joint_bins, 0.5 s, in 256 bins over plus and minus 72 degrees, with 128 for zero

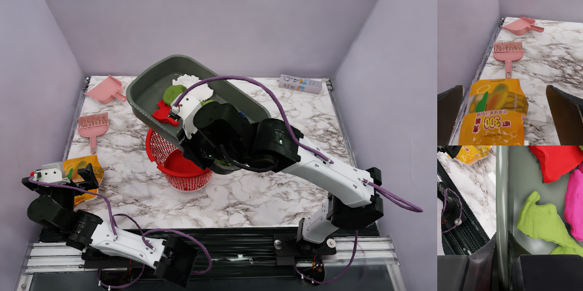R joints 73 90 114 -59 14 9, 153 64 381, 45 68 -57, 83 -55 0, 8. L joints 71 16 10 5 60 0, 194 420 202, 98 19 -2, 19 -98 -1, 104. Camera -174 22 958, 51 -5 -86, -3 -100 4

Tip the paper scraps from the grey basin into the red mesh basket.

135 137 139 134 124 131 0 128 128 128 128 128 128 255
